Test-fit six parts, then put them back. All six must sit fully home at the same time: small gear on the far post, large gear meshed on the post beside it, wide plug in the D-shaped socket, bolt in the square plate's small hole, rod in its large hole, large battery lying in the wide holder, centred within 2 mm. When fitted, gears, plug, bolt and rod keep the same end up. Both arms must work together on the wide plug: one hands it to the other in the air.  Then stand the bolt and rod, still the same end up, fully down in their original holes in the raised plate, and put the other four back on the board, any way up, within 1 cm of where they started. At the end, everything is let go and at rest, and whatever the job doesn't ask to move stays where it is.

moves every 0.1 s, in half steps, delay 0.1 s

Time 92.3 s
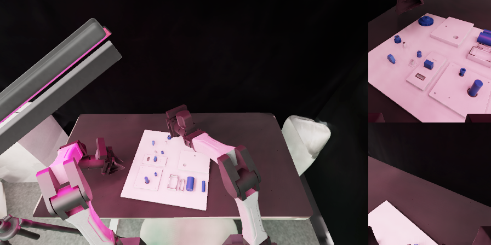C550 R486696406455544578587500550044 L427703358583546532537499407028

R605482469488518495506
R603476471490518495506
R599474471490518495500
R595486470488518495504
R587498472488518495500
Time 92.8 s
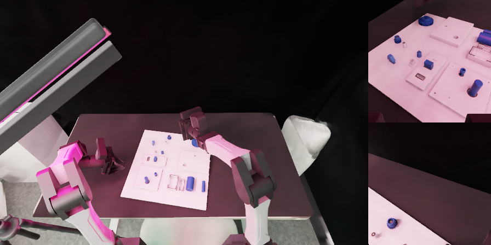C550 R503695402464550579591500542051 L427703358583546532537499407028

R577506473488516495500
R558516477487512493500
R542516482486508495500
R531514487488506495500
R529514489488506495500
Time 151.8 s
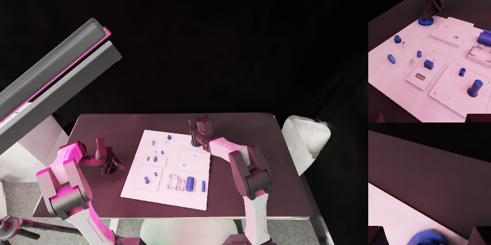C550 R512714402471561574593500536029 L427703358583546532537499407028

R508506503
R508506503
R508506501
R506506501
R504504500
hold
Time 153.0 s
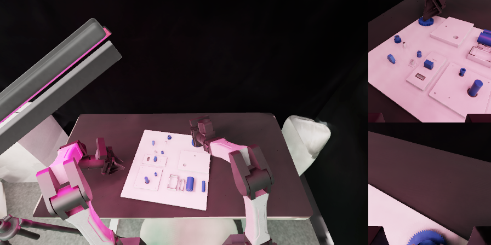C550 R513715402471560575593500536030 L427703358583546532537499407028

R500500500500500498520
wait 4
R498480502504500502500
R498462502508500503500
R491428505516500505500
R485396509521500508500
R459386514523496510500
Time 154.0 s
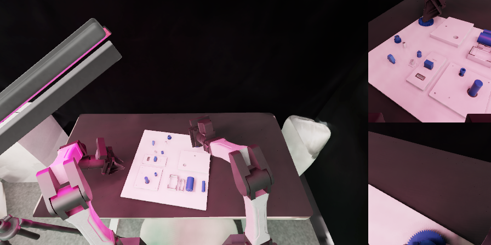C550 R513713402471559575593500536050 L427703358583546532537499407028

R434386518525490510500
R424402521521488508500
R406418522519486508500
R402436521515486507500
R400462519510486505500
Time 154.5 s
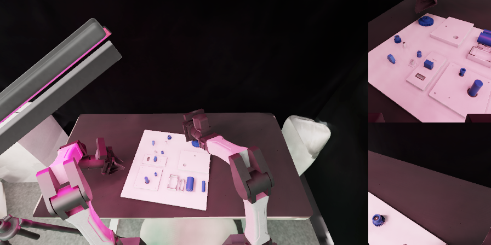C550 R503701405464549579591500541050 L427703358583546532537499407028

R429486512502490502500
R431498508500490500500
R425496507500490500500
R411490512502486500500
R427488504502488500500
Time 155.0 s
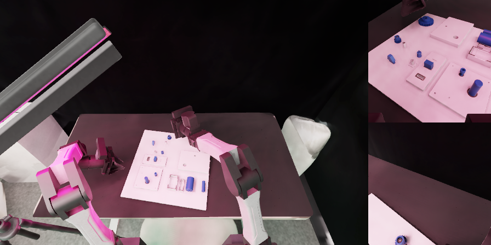C550 R486699409456545578587500549050 L427703358583546532537499407028

R432508500498488498500
R442526499492490495500
R452528502492492495500
R468540493491494493495
R479540486489496493495
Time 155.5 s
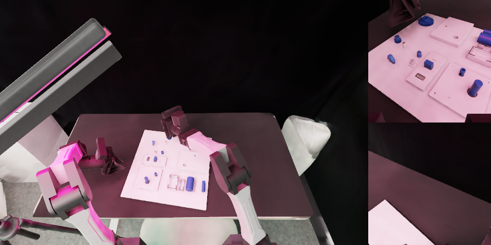C550 R477704411453547575585500553046 L427703358583546532537499407028

R483524490492498495500
R487518493494498495500
R487514493496498498500
R484508495
R484510495496498498500
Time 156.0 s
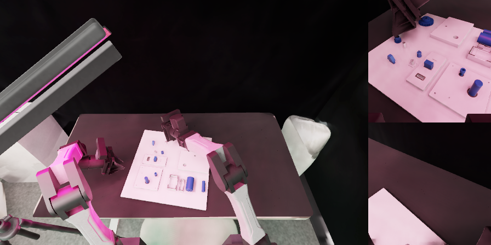C550 R477710410454551573585500553044 L427703358583546532537499407028

R484512495
R486512495496498498500
R484506495
R484504495
R484502495498498498500
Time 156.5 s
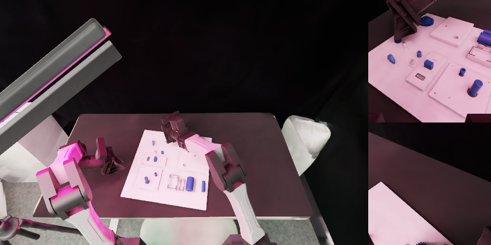C550 R477714409455553572585500553044 L427703358583546532537499407028

R484502495
R484502495
R484498497
R484494497
R484492497
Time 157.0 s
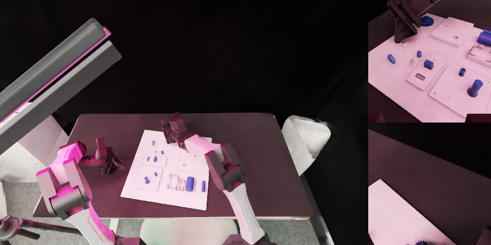C550 R477716409455554571585500553044 L427703358583546532537499407028

R484492497
R484492497
R486492497
R492496497
hold
R506504501
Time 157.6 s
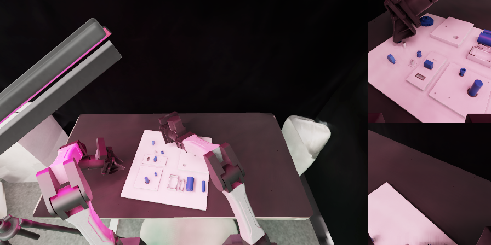C550 R474714409454553571584500555044 L427703358583546532537499407028

R506504501
R506502503
R504500502
R504498504
R504498502
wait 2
R500498502500500500460
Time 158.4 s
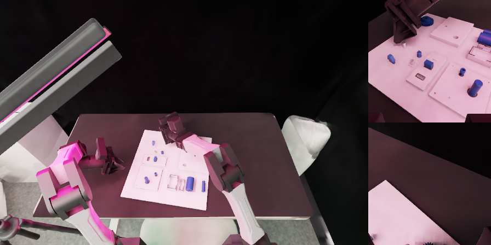C550 R475715408455554571584500554044 L427703358583546532537499407028

R500498500500500500460
R500498500500500500469
R496498500498498502487
R496498498498498502488
R496498498498498502488
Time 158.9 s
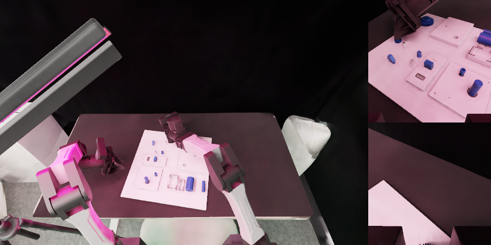C550 R475715409456554571584499554013 L427703358583546532537499407028

R496502498
hold
R496500498
R496502498
hold
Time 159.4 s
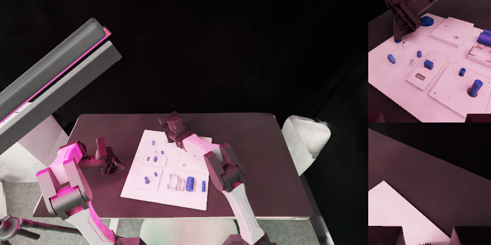C550 R475714409455555571584499554013 L427703358583546532537499407028

hold
R498486500502500502490
R498470502506500505490
R498452504508500505490
R495436506511500507490
R495414506513500509490
R495394506517500512490
R497360506523500514490
R499328506528500519490
R499342506527500516490
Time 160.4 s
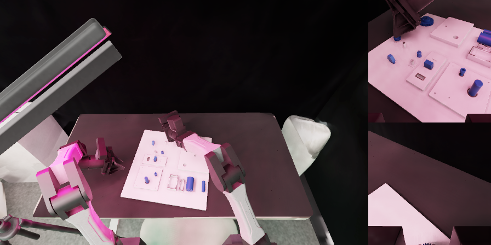C550 R475708409454552572584499554013 L427703358583546532537499407028

R523366490525502516490
R549400474519506512490
R559430467515508509490
R573442466513510509490
R581444469515512509490
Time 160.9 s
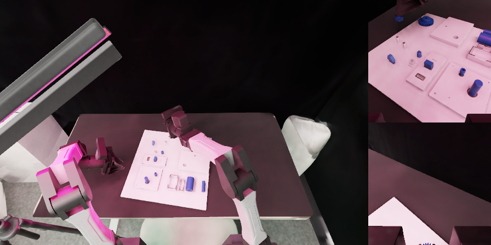C550 R480696403453546576585499553013 L427703358583546532537499407028

R587444466517512510490
R564440480519510510490
R560448479519510510490
R562460475519510510490
R565472470515510507490
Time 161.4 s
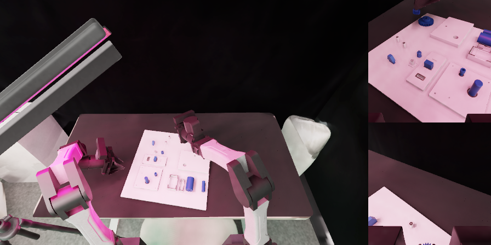C550 R493696396457544579587500549013 L427703358583546532537499407028

R552496483508508503490
R535514493502504500490
R520506498
R514526495498502498490
R514544497496502496490
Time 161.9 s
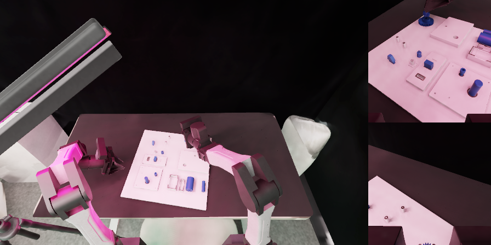C550 R499699393459546579589500546013 L427703358583546532537499407028

R514554497494502495490
R514558495492502495490
R516548495494502495490
R514534495
R514528497498502498490
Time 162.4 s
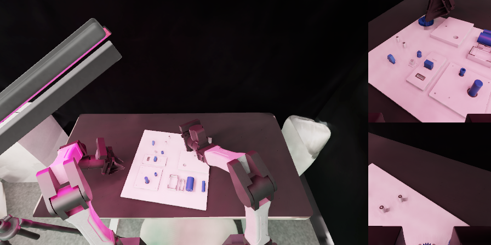C550 R499709393460552576589500547013 L427703358583546532537499407028

R514526497498502498490
R514526497
R514520497500502498490
R514516497
R514514497500502498490
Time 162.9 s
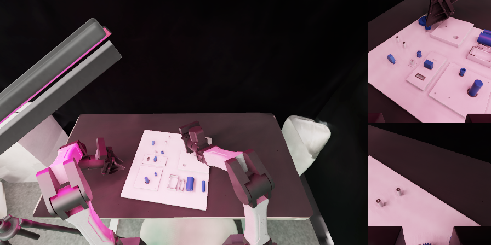C550 R499712392461554574589500547013 L427703358583546532537499407028

R514518497
R514520497
R514516497
R514510497
R514506499
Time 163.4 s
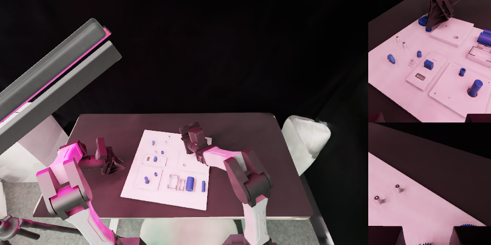C550 R500714392461555574589500547013 L427703358583546532537499407028

R514506499
R514506499
R512504499
R508500501
R506498501
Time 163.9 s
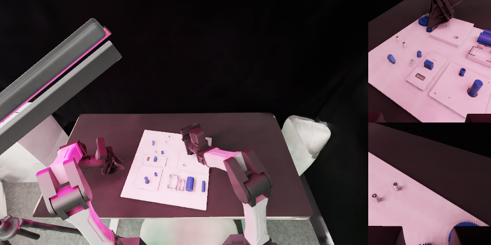C550 R501715392461554575589500546013 L427703358583546532537499407028

R504498498
R504498498
R504498498
R504498498
R504498498
R504500498
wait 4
R502500498498500498519
R502500498498500500519
R500500498498500500518
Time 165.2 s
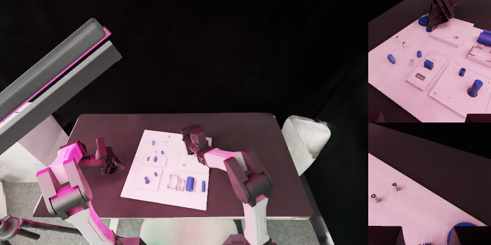C550 R501715392462555575589500546033 L427703358583546532537499407028

R498496498
R494492501
R492490501
R492490501
R492472503506500503500
R491452505510500505500
R491420507515500509500
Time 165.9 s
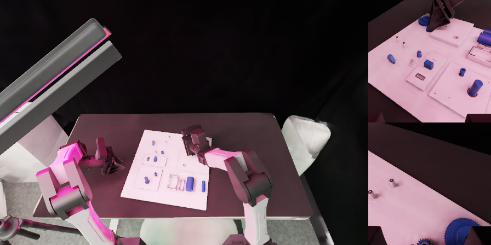C550 R502715392462555574589500546031 L427703358583546532537499407028

R491394509521500512500
R476390498523496512500
R463398483519492510500
R447438461508486503500
R431474442498480496500
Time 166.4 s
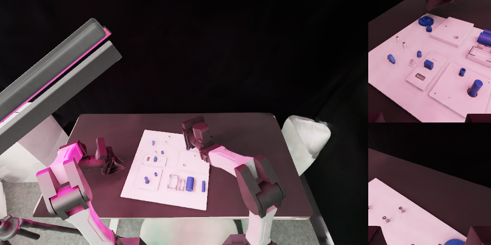C550 R500696392458543580589499546031 L427703358583546532537499407028

R424500429491478491500
R426510427489478489500
R432504432491480489500
R433494436493480491500
R453488460496488496500
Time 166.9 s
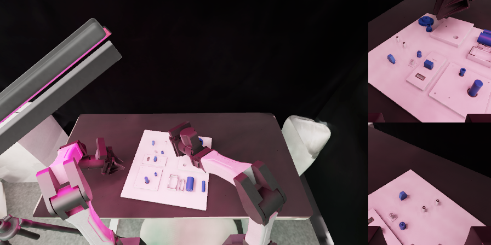C550 R485697377448550569579499561031 L427703358583546532537499407028

R451480461498488496506
R443474461498486496506
R430472452498482496500
R441472463500486498500
R443478461500486498500
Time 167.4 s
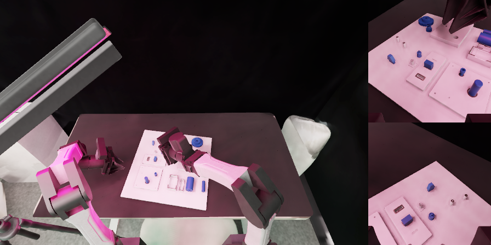C550 R474697366442555561572499569038 L427703358583546532537499407028

R446484457496486496500
R434484450497484494500
R443484463498488496500
R441492459496486496500
R444506455493486493500
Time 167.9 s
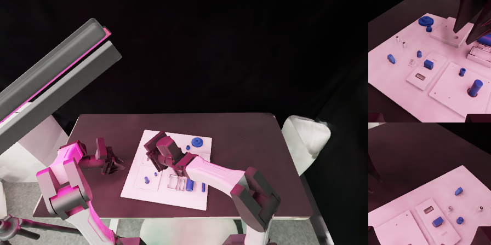C550 R464693357437557553564499577038 L427703358583546532537499407028

R435510446491484491500
R445514459493488491500
R444536455489486489500
R450550457487486485500
R455552466487488487500
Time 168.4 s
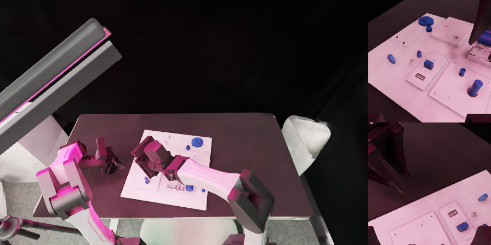C550 R456693349435561545557499582038 L427703358583546532537499407028

R466558473487492485500
R478558482489496487500
R483548492493500491500
R486548495493500491500
R484544495495500493500
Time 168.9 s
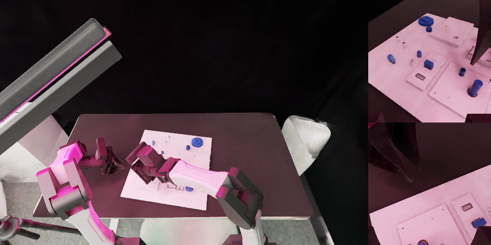C550 R454701345439568540554499584038 L427703358583546532537499407028

R484540495495500493500
R484540495495500493500
R484538495494500495500
R484536495494500495500
R482534494496500496500
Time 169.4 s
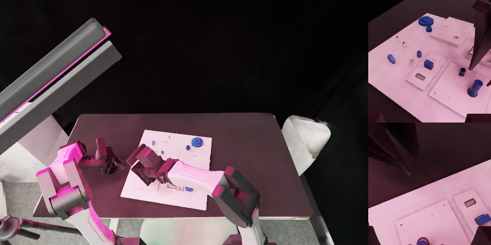C550 R454705345441571539554499584038 L427703358583546532537499407028

R482534494496500496500
R484536495494500495500
R484534497494500495500
R484530497
R484524497
